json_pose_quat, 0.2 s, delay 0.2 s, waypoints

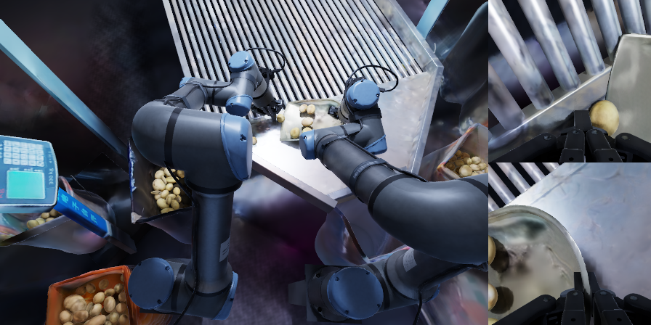R 563 -308 97, 33 -15 -93, -32 -95 4, 7. L 619 -68 15, -4 -42 -91, -8 -90 42, 1. Camera -17 18 1014, 40 2 -92, 4 -100 0
{"right": {"position": [0.563, -0.308, 0.097], "rotation": [0.048, 0.971, -0.153, 0.179], "gripper": 0.007}, "left": {"position": [0.619, -0.068, 0.015], "rotation": [0.214, 0.976, -0.044, -0.012], "gripper": 0.001}}

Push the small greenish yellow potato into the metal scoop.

{"right": {"position": [0.563, -0.308, 0.096], "rotation": [0.048, 0.971, -0.153, 0.180], "gripper": 0.000}, "left": {"position": [0.618, -0.081, 0.015], "rotation": [0.215, 0.976, -0.044, -0.012], "gripper": 0.000}}
